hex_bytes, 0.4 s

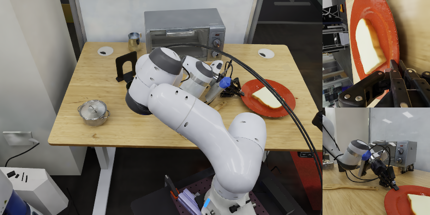R 390 943 961, 86 50 -9, -50 86 5, 7. Camera 969, 0 73 68, 100 0 0

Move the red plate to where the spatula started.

8018047F97F77F07F6A9E
